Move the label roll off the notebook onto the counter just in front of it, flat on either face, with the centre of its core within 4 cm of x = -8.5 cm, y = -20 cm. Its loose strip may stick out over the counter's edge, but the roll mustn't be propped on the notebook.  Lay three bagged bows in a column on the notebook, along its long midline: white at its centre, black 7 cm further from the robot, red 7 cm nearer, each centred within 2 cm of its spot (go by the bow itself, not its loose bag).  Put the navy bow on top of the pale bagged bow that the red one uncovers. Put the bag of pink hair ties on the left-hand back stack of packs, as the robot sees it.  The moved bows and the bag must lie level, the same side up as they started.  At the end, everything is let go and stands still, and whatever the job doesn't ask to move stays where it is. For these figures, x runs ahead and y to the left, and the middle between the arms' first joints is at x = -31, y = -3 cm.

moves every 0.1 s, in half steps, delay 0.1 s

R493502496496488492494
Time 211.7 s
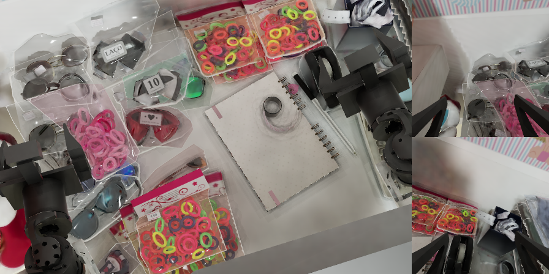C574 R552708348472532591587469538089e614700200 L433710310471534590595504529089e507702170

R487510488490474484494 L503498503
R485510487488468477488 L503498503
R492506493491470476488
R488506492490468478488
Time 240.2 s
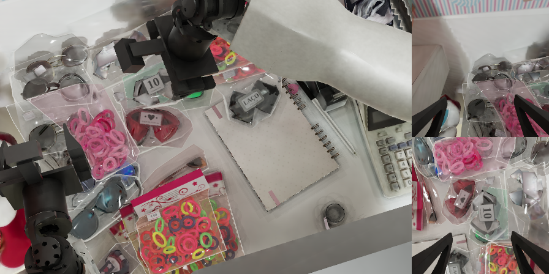C574 R480718337467594488464499593077e597685303 L433710310471534590595504529089e507702170

R483530493
R487526490
R489524496
R491516501e486516483
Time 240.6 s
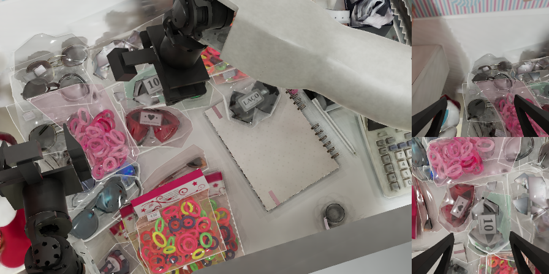C574 R478722336467594487464500593075e595687301 L433710310471534590595504529089e507702170

R494518498e488518479
R492518491
R492520491
R495512494
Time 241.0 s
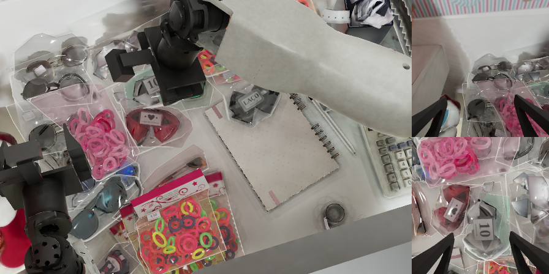C574 R477726336467594487464500593075e593689299 L433710310471534590595504529089e507702170

R496510499
R496512499
R494516498e487516481
R495516496e486518479
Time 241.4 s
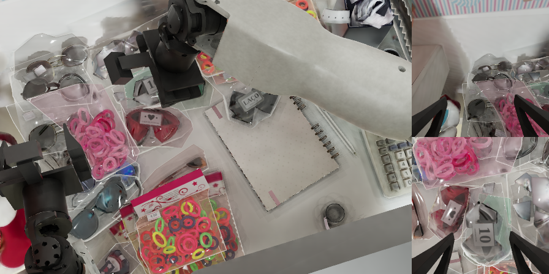C574 R476728337467594488464499593075e592690298 L433710310471534590595504529089e507702170

R494510492
R499504491
hold
hold
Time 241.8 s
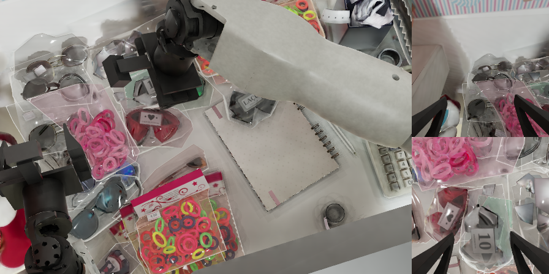C574 R475729336467594488464499593075e590692296 L433710310471534590595504529089e507702170

hold
R501500498500500500494
R501500498500500500494
R501500498500500500488
R500500500500500500488
R500500500500500500488
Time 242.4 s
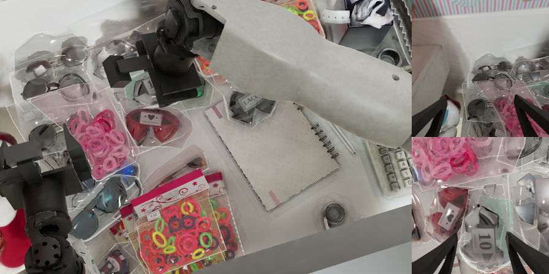C574 R475729336467594488464499593058e590692296 L433710310471534590595504529089e507702170

R500500500500500500488
R500500500500500500488
R500500500500500500488
R500502500500500500488
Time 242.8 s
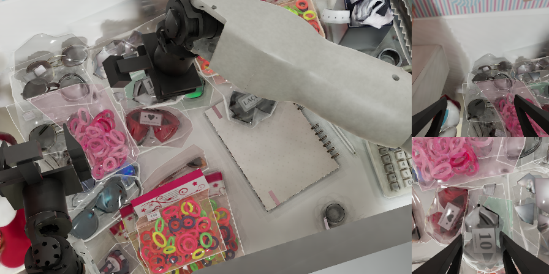C574 R475729336467594488464499593045e590692296 L433710310471534590595504529089e507702170

R500500500500500500488
R500500500500500500488
R500500500500500500494
R500500500500500500494
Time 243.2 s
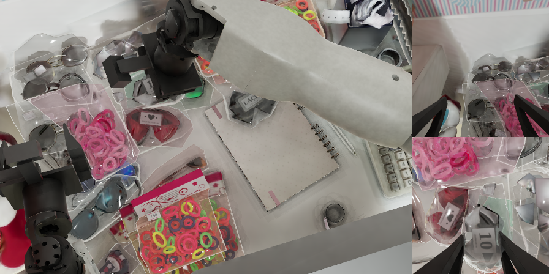C574 R475729336467594488464499593044e590692296 L433710310471534590595504529089e507702170

R499484502500500500494
R499466504500500500504
R523458493500498500500
R546456487502496501500
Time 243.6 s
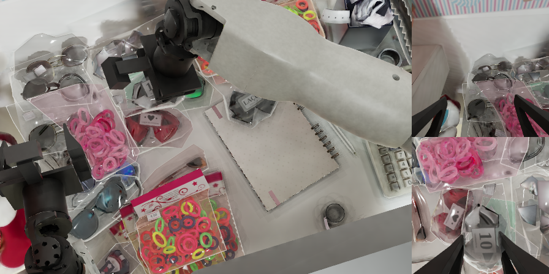C574 R476725333467594486463500593044e592691296 L433710310471534590595504529089e507702170

R546474493
R552496493502498501500
R562510482500496500500
R564510468498492499500
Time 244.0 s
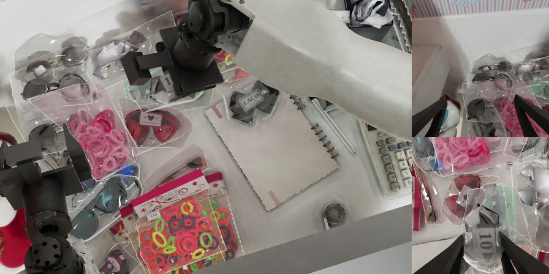C574 R485721332466593487460499592044e601689296 L433710310471534590595504529089e507702170

R573514474499494497500
R574510479501494498500
R567508479
R568510475500494500500
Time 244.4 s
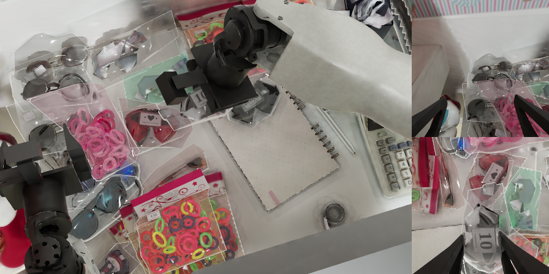C574 R499723327469594485456500590044e614688291 L433710310471534590595504529089e507702170

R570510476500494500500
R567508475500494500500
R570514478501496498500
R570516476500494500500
